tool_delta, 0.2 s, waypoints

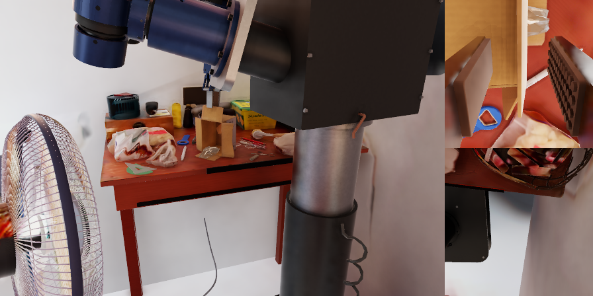R 463 146 1168, -2 100 1, 91 1 40, 75. L -33 216 1083, -7 99 -10, -52 -12 -84, 31. Camera 405, 0 33 94, 100 0 0

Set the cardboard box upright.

R500500500500500500500 L500501530500500500492
